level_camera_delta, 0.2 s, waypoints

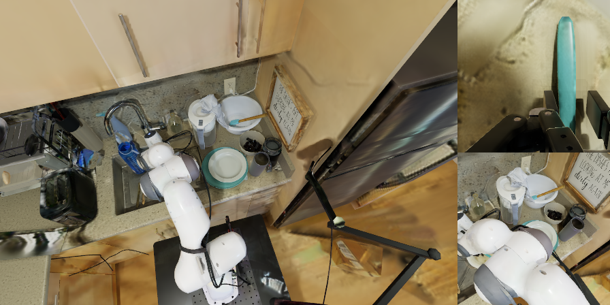R -361 1280 609, 18 97 -18, -69 -1 -73, 31. Camera 1309, 0 86 51, 100 0 0

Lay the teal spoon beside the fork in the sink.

R500506502501499501469
